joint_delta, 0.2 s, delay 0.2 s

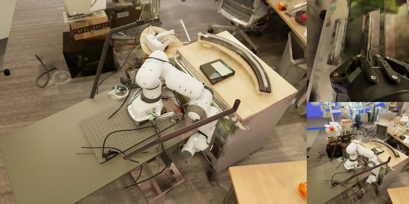R joints -56 99 1 -90 91 116 -90, 111 335 -478, -56 71 -43, -11 45 88, 19. Camera 895 -504 1239, -54 31 -78, 50 87 0

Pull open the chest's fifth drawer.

R508490503488513518498481
